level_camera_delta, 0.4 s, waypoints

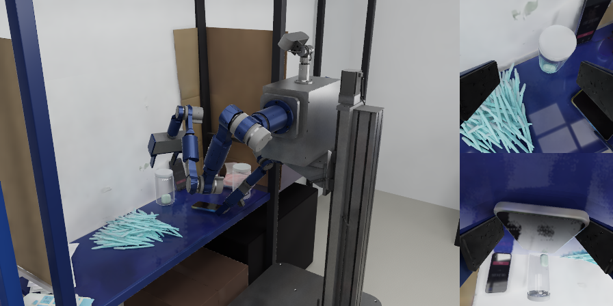R -31 888 1730, -61 76 24, -37 0 -93, 81. L -284 674 1732, -32 84 45, 86 6 50, 86. Camera 906, 0 34 94, 100 0 0

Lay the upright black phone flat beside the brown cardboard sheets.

R498500500500500501459 L499500501501500500500
